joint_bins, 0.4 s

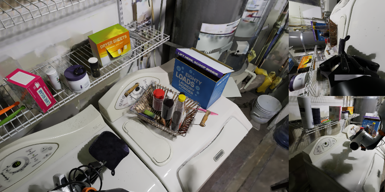R joints 18 18 -1 -135 -78 103 63, 492 -97 98, 18 -94 -29, -6 29 -96, 4. Camera 138 -9 908, 48 -45 -75, -68 -73 0

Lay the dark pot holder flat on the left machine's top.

137 133 138 132 144 122 132 1
